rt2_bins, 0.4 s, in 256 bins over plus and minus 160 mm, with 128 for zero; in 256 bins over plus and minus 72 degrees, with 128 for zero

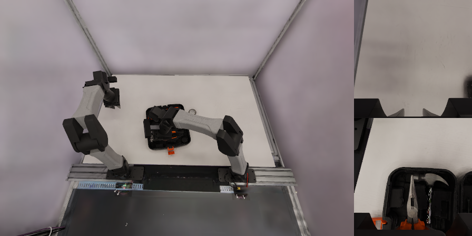R 193 89 72, -6 37 -93, 97 22 3, 39. L 348 386 128, 39 6 -92, 14 -99 0, 30. Camera -123 14 843, 49 1 -87, 2 -100 0

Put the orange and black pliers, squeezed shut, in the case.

0 128 128 128 128 128 128 255 128 128 128 128 128 128 151
